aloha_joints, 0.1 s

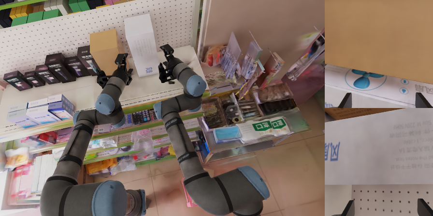R joints -46 -135 -51 -10 100 -88, 757 314 158, 56 78 -27, 23 17 96, 88. L joints -59 -91 -114 9 74 -92, 653 455 161, 93 24 -26, 23 17 96, 88. Camera 190 -21 868, 37 26 -89, 43 -90 -9
[-1.023, -1.583, -1.985, 0.149, 1.291, -1.601, 1.00, -0.801, -2.353, -0.890, -0.180, 1.742, -1.543, 1.00]

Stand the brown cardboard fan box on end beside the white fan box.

[-1.023, -1.514, -2.028, 0.078, 1.289, -1.606, 1.00, -0.805, -2.277, -1.000, -0.181, 1.748, -1.537, 1.00]
